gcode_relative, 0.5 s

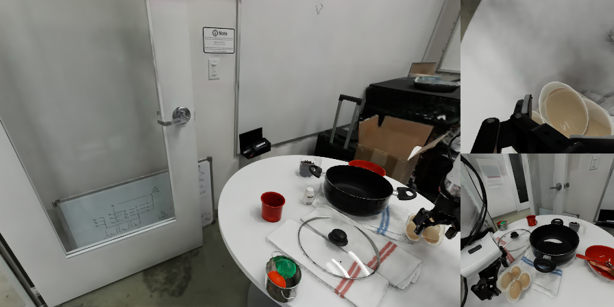R 362 -110 55, 1 -1 -100, 67 75 0, 84. Camera 329 717 612, 72 -52 -46, -58 -81 1

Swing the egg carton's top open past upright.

G91 G1 X2.8 Y1.0 Z5.4
